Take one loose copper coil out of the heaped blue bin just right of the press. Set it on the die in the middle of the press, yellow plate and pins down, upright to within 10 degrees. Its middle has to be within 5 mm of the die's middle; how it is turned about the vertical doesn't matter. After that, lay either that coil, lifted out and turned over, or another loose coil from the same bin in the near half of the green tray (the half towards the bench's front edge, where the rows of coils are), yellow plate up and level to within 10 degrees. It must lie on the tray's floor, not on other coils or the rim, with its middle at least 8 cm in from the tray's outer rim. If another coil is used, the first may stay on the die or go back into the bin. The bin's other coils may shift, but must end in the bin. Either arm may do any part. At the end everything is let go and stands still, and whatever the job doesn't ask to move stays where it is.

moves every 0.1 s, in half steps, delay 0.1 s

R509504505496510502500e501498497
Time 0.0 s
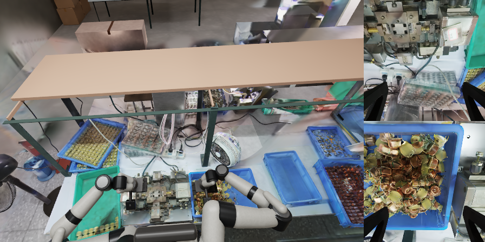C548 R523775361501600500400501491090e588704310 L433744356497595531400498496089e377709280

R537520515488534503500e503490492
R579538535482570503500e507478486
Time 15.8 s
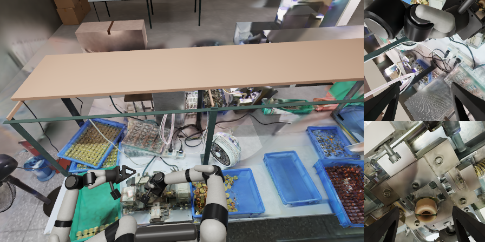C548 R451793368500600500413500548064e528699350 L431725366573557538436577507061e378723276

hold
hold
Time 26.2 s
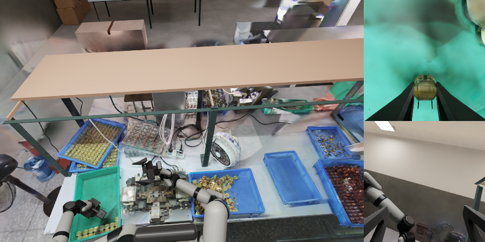C548 R431723366427443463476470592090e536745335 L356816345501600499456499410025e377725273

L502496504
hold
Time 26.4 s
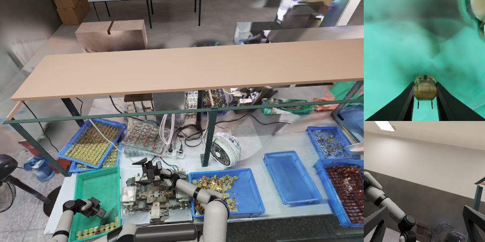C548 R431723366427443463476470592090e536745335 L356815346500600499456500410025e377724273

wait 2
L500516500
L500532500
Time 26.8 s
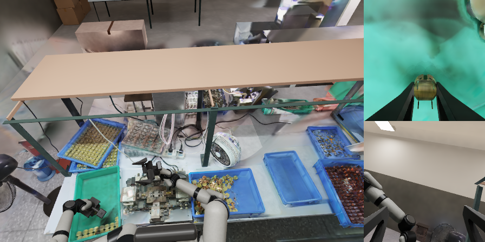C548 R431723366427443463476470592090e536745335 L357816346501600499455500410025e377724274

L496526502
L491506510
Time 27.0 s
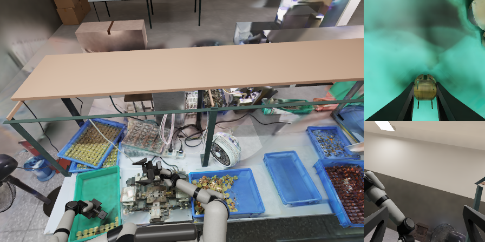C548 R431723366427443463476470592090e536745335 L357819345502600498455499411025e376721277

L500500500500500500490
L500500500500500500490
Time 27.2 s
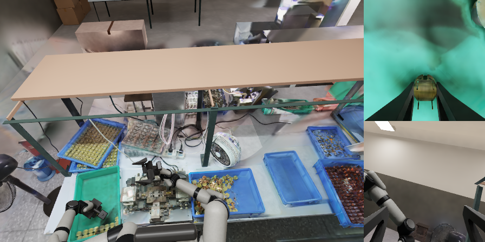C548 R431723366427443463476470592090e536745335 L358819345502600499455500411025e376721278

L501494497
L499494498
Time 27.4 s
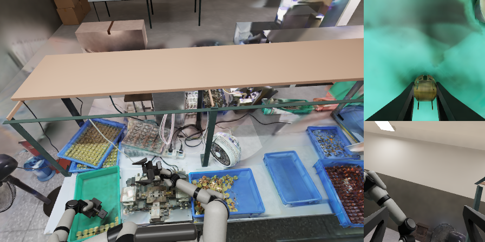C548 R431723366427443463476470592090e536745335 L357819346502600499455500411025e376721277

L503500497e501506493
L507504495
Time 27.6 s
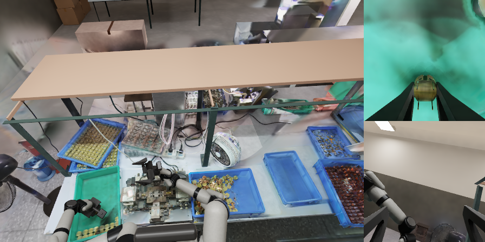C548 R431723366427443463476470592090e536745335 L356818346501600500455500410025e376722276

L505504496
L507504495
L506502498
L506502498
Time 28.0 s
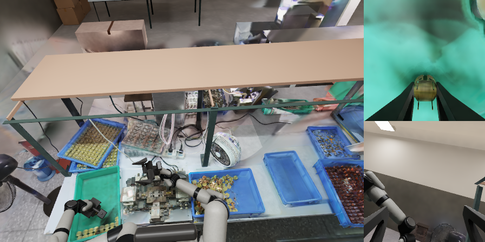C548 R431723366427443463476470592090e536745335 L357818345501600499455500410025e376722276

L504500500
hold
